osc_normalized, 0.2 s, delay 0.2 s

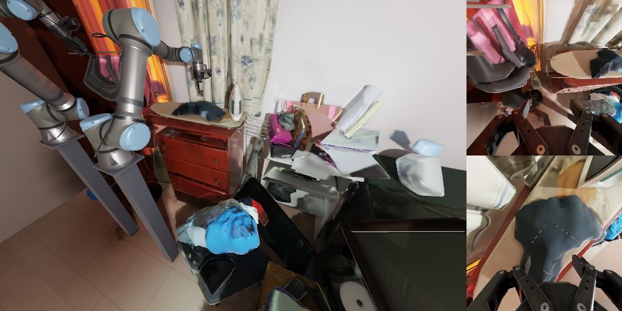R 715 -294 145, -1 0 -100, -75 -66 0, 88. L 374 324 411, 45 -3 -89, 0 -100 4, 87. Camera -313 -1048 492, 72 34 -60, 42 -91 -1

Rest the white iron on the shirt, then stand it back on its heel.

[0.001, -0.003, 0.002, 0.000, 0.000, 0.000, -1.00, 0.000, 0.000, 0.000, 0.000, 0.000, 0.000, -0.99]
